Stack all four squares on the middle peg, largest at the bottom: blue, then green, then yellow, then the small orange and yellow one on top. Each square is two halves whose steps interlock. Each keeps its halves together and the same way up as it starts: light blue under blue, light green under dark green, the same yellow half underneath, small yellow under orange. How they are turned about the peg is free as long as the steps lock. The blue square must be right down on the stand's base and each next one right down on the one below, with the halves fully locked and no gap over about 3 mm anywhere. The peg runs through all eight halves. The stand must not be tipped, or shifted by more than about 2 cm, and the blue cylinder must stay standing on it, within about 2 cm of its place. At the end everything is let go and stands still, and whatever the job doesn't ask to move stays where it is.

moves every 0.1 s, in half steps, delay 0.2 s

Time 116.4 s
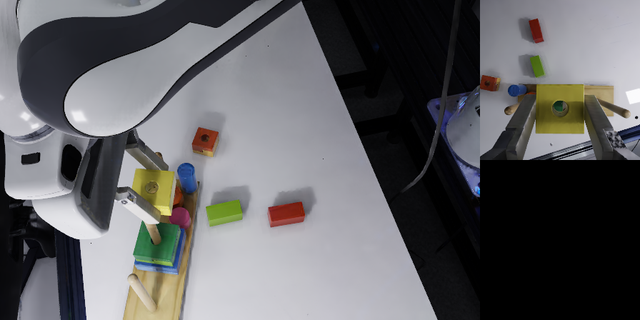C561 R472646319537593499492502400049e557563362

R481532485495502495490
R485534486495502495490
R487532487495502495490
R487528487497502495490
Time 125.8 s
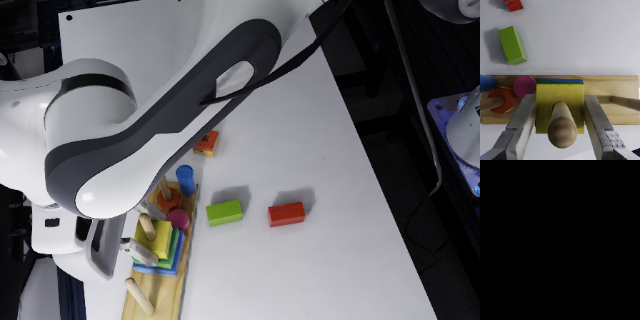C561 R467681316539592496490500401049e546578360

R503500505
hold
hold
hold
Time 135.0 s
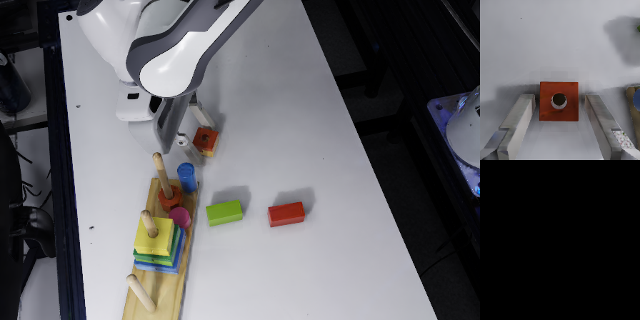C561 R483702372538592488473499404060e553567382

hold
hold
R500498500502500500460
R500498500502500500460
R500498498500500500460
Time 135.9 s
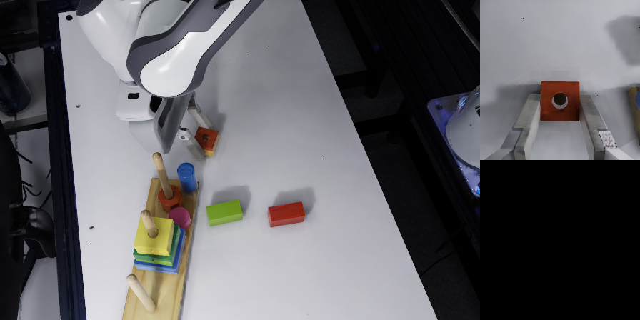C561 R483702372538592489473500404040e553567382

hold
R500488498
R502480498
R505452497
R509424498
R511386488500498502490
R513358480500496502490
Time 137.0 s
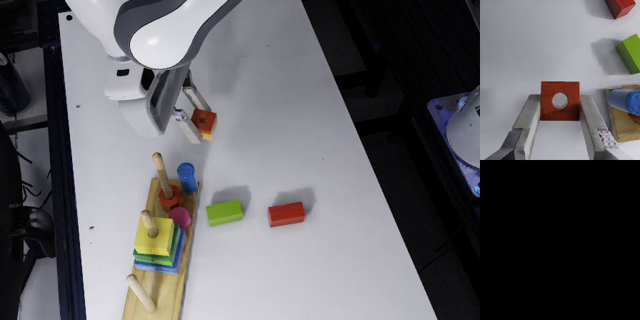C561 R482681370539592491476501403040e560559380

R514422382498494502490
R511444388496494501490
R505458397494496499490
R504472429494498499490
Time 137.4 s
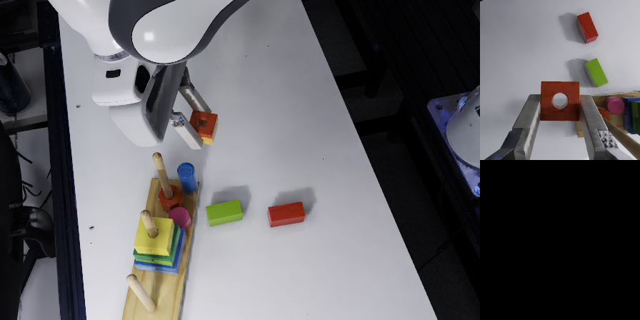C561 R484665355538592495481502402040e567553375

R495470431494500499490
R486468427494500499490
R481464414494498499490
R482474426492498498490
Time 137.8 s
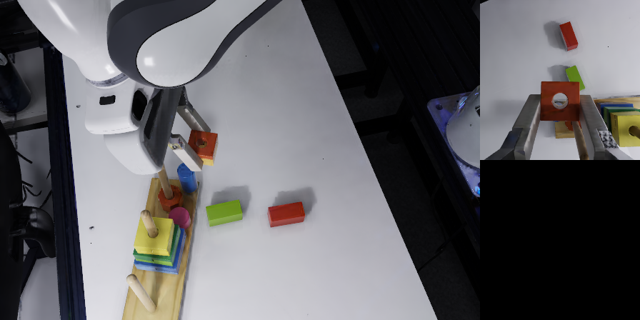C561 R484660344538592496484503401040e567553372

R470474425492498498490
R459474427493498496490
R446468422493498496490
R453478436495498497490
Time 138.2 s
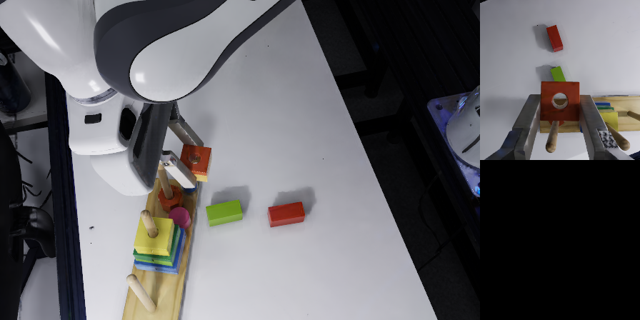C561 R482655334537593497486502401040e566554369

R446482439495498497490
R446486449
R443486452497496497490
R446488459
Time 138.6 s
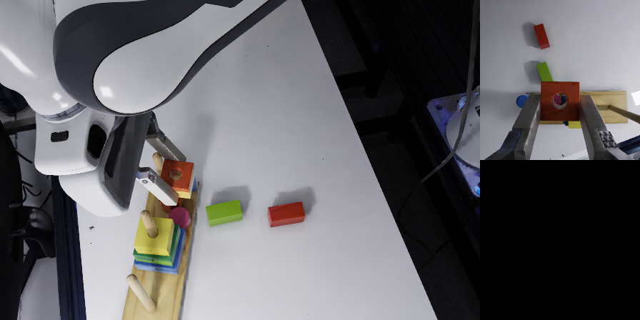C561 R477650326538592496488501401040e560559366

R450498466
R455508471
R462512477
R468514480
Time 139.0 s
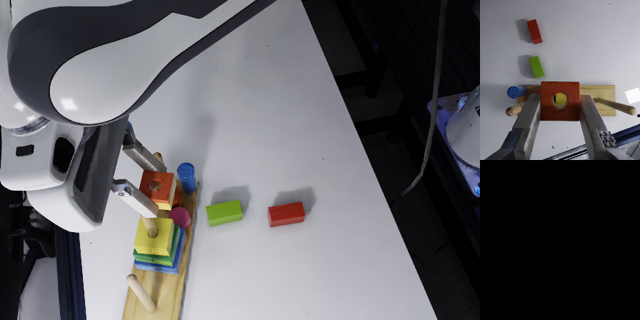C561 R471648321539592496489500401040e554566364

R473512482
R479514485
R484516488
R488518491
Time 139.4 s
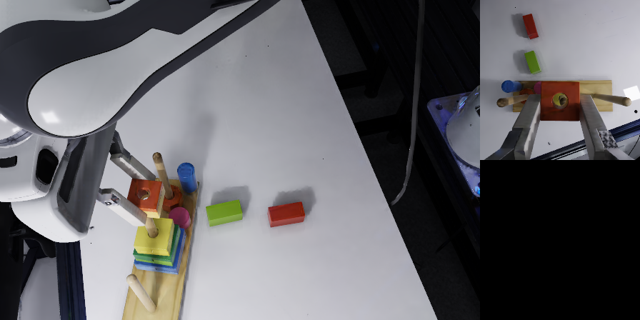C561 R467649318540592496489500401040e551570362

R491516494
R491510494
R491506494
R489504493
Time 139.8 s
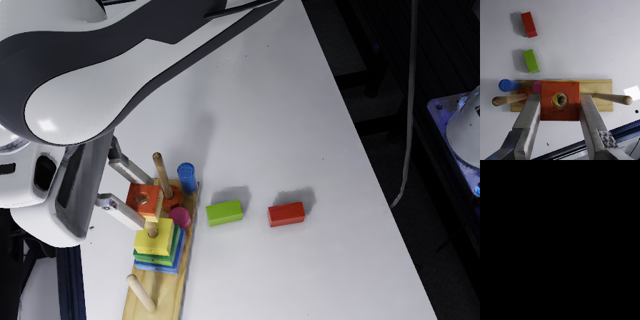C561 R467651318540591496489500401040e550572362

R489504493
R489504493
R491504494
R493504494
R495504495
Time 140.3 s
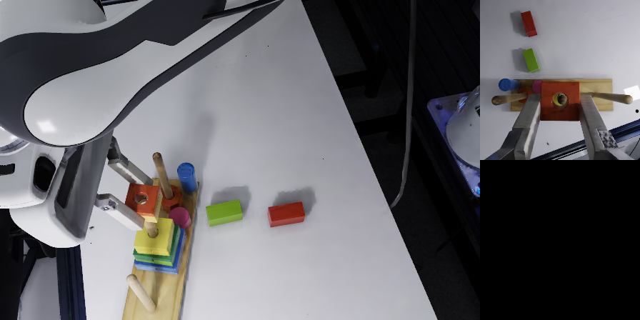C561 R466652318540592496489500401040e549573362

R497502497
hold
hold
hold
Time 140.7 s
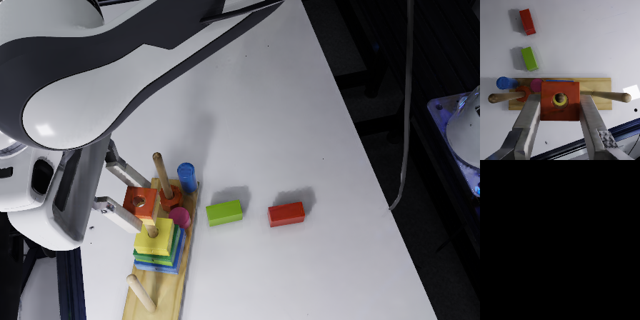C561 R466652317540592496489500401040e549573362

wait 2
R500504500
R500508502500498502490
R500512502
R502516502
R505514503
R507512504
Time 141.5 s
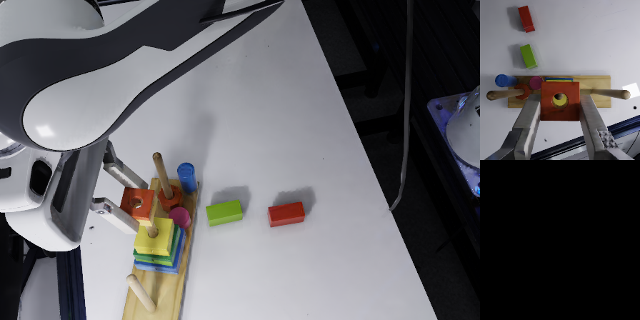C561 R465653317538592496489500401040e549574361

R507508504
R507506504
R507504504
R507504504
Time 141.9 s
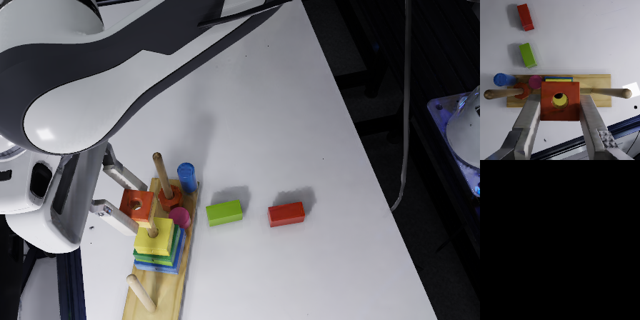C561 R464654317538592495489500401040e549574361

R507502504
R505500503
R505496505
R503494505
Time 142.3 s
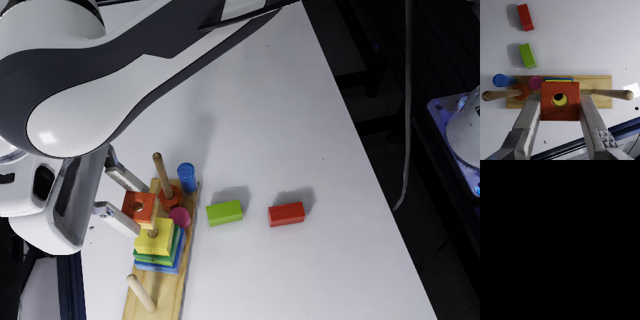C561 R465655317539592496489500401040e549574361

R503494505
R503494503
R502494500
R502496500
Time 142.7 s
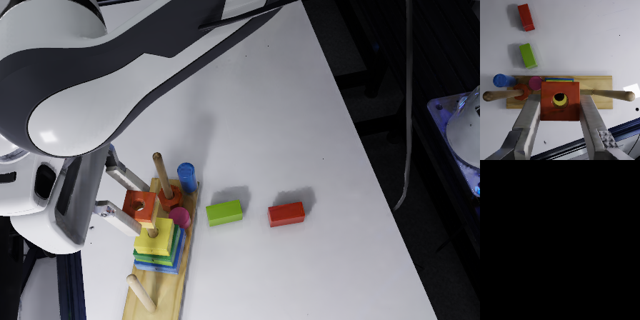C561 R465655317539592496490500401040e549574362

hold
hold
hold
hold
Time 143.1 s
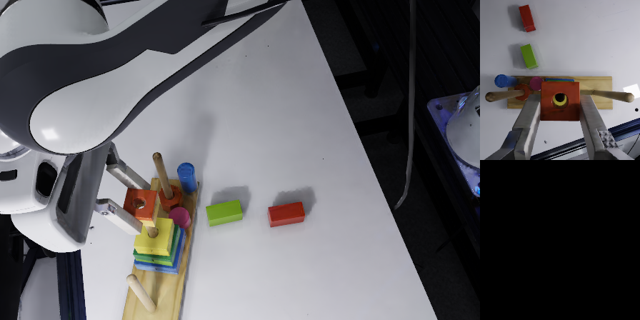C561 R465654317539592496490500400040e549573362

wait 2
R498506498
R498508498
R498516498
R498522498
R498530500
R498536500
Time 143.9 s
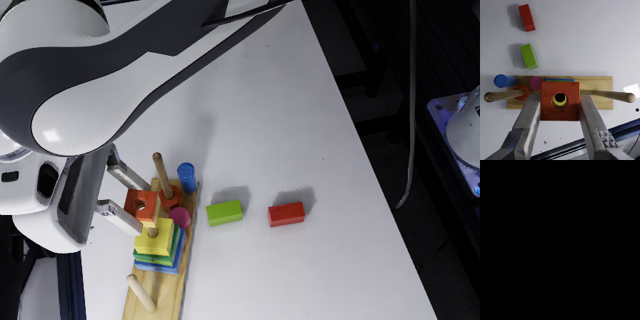C561 R465655317538592496490500400040e549573362

R498544500
R496550499
R496556499
R494558499
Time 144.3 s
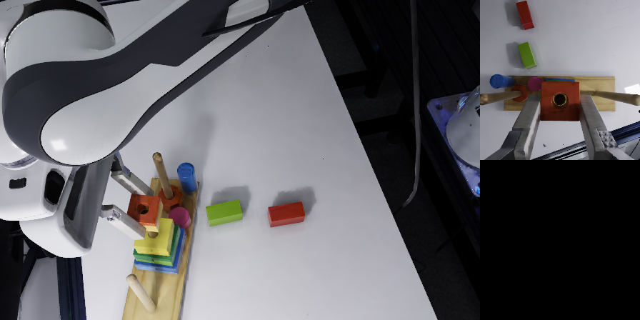C561 R466659317538592496490499400040e549573362

R494556501
R494544501
R494536501
R494532501
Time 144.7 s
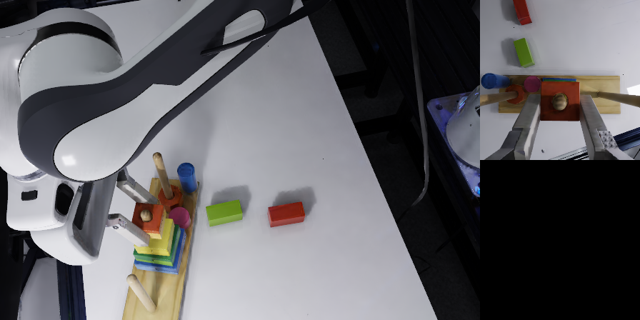C561 R466666317538592496490499400040e548574362

R494530501
R494530501
R494528501
R494528501
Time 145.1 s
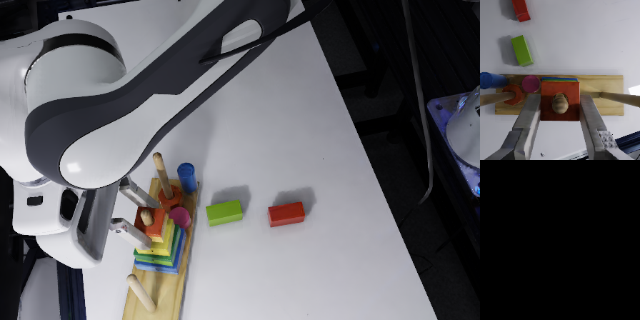C561 R466669317538592495490499400040e548575362

R494530501
R494526501
R494520501
R494516501
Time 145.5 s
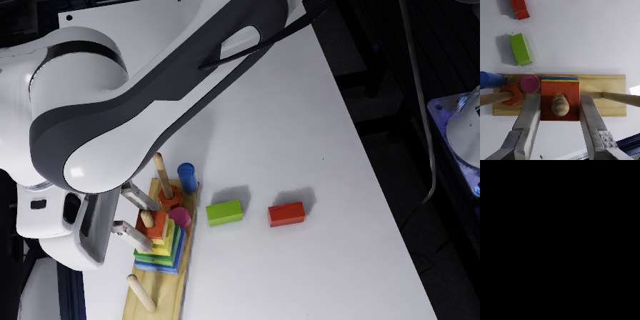C561 R466672317538592495490499400040e547575362

R494512501
R494512501
R494512501
R494512501
R494508499
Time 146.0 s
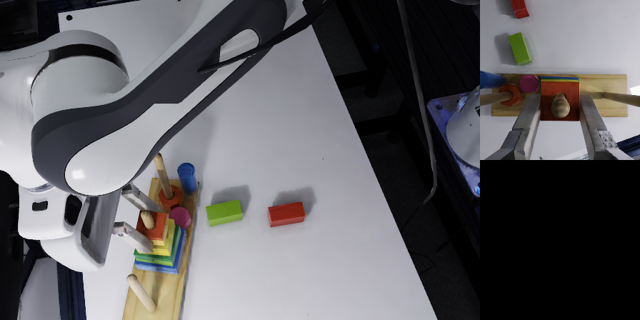C561 R466673317538592495490499400040e547576362

R494504499
R494500499
R494500499
R497500497
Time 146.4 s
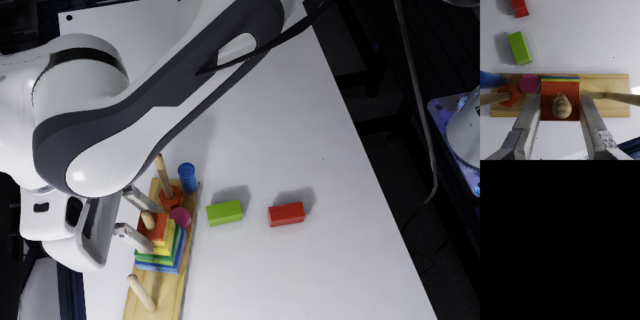C561 R466674318539592495490499401040e547576362

hold
hold
hold
hold
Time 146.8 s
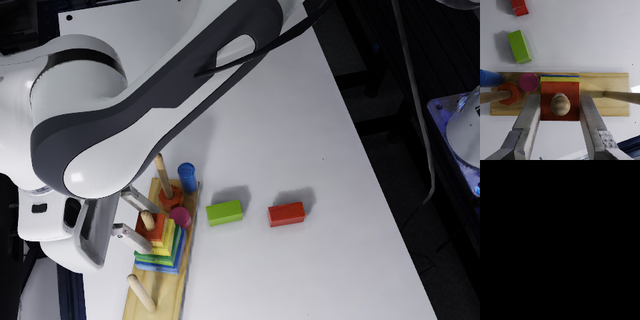C561 R466674317538592496490500400040e547577362

hold
hold
R500500500500502498539
R500500500500502498539
R500498500500502498533
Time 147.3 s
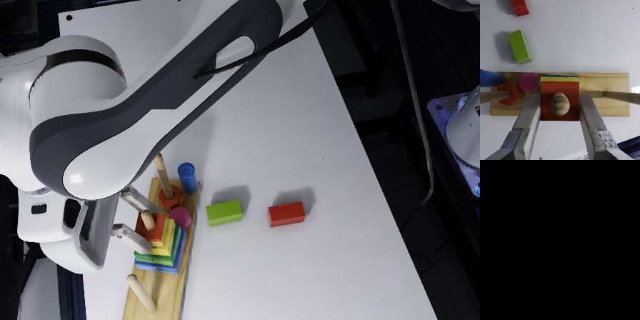C561 R466674317539592496490500400042e546577362

R502498500500500498513
R504496501
R504494501
R502496500
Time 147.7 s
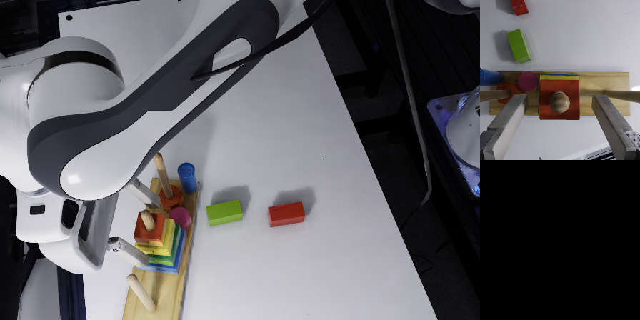C561 R465675317539592496490500400077e546578362

R502488500
R500478500
R500452500
R498428500
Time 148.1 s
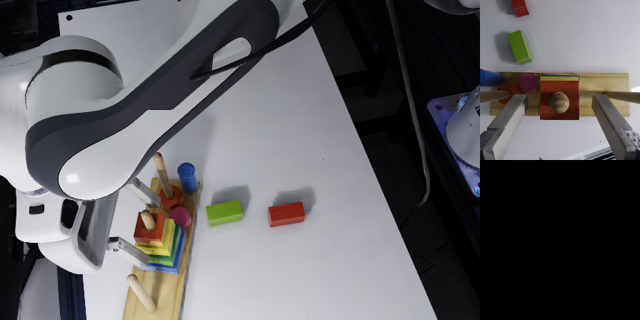C561 R465674317540592496490500400077e546578362

R498398500
R500376500
R500372498
R501380496
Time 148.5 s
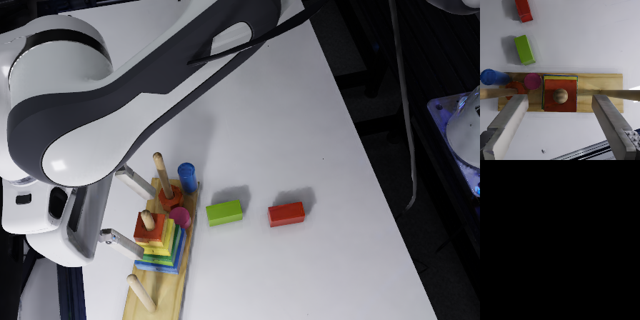C561 R464665318540592497491500400077e546577361

R503410495
R504438493
R504468491
R506486491
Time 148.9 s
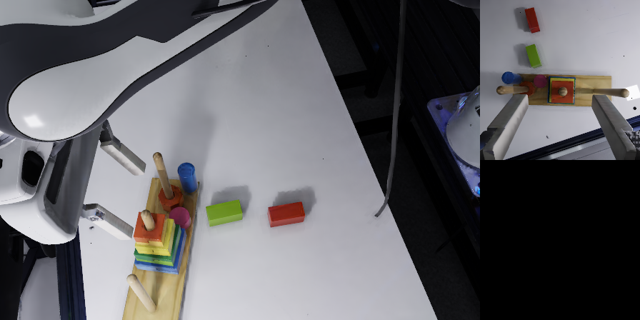C561 R464648319539592497492500400077e548575361

R506494491
R506498491
R506498491
R504498491
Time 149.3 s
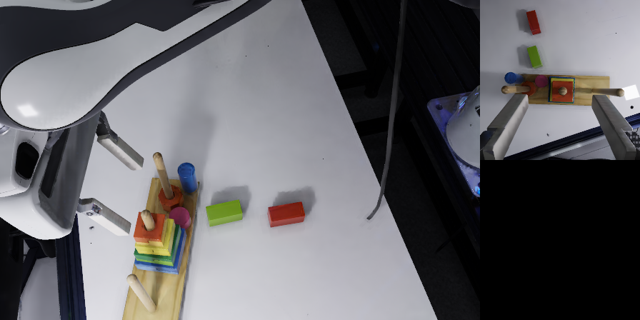C561 R464645319539592497492501400077e548575361

R504498491
R504498493
R503498495
hold
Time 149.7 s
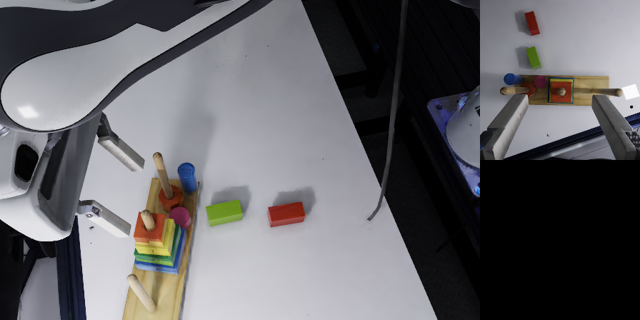C561 R464645318539592497491501400077e548575361

hold
hold
hold
hold
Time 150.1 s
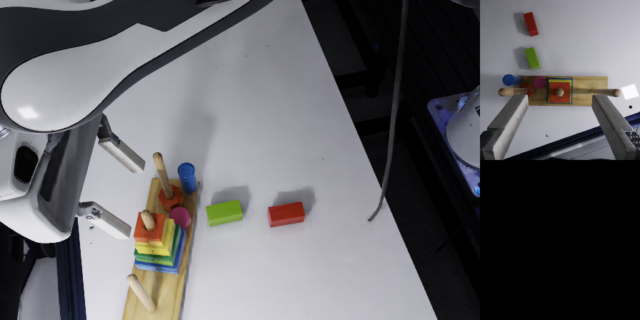C561 R464645317539592497490501400077e548575361

hold
hold
hold
hold
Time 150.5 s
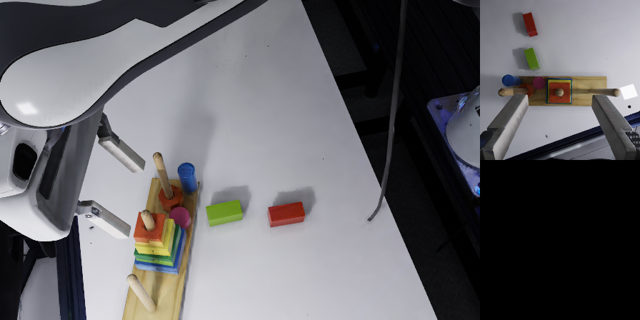C561 R464645317539592496490500401077e548575361

hold
hold
hold
hold
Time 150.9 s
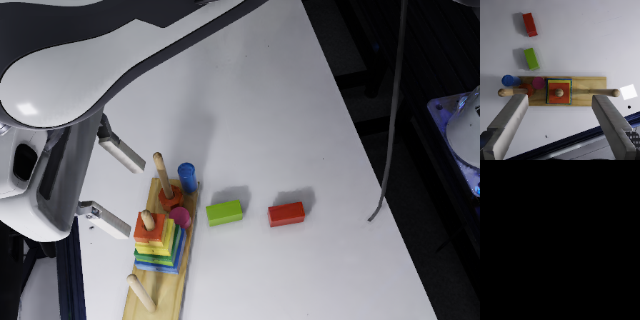C561 R464645317540592496490500401077e548575361

hold
hold
hold
hold
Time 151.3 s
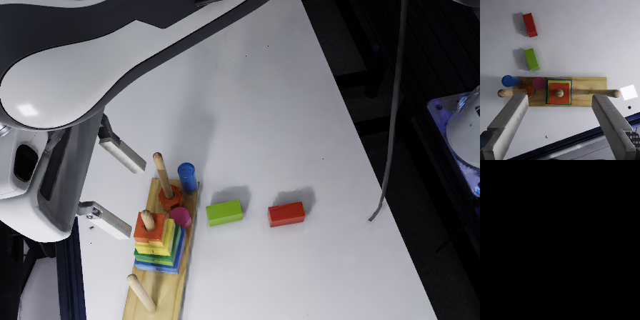C561 R464645317540592496490500401077e548575361

hold
hold
hold
hold
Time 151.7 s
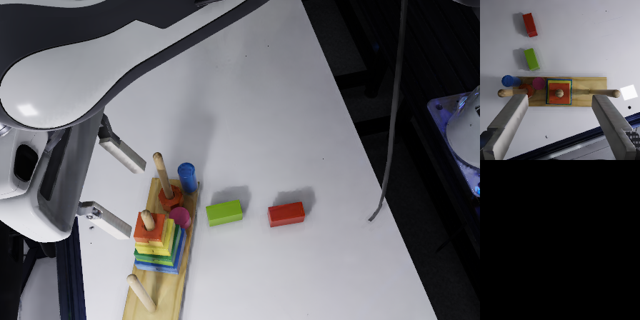C561 R464645317540592496490500401077e548575361

done
